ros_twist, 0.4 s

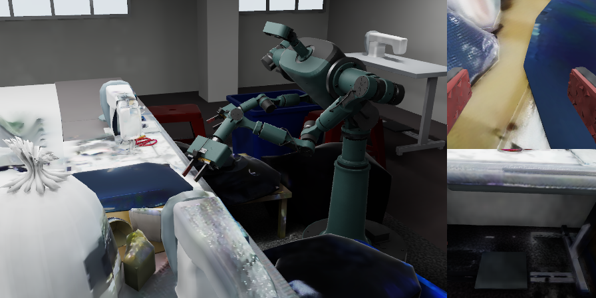R 313 -430 53, 92 -2 -39, -1 -100 4, 86. L 607 207 83, 72 32 -61, 41 -91 0, 53. Camera 1003 1614 712, -32 -88 -34, -94 34 0

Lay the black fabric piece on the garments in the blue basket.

right_twist: {linear: {x: 0.000, y: 0.000, z: 0.000}, angular: {x: 0.00, y: 0.00, z: 0.00}}
right_gripper: {position: 0.086}
left_twist: {linear: {x: 0.011, y: -0.003, z: -0.004}, angular: {x: -0.01, y: 0.02, z: 0.03}}
left_gripper: {position: 0.052}
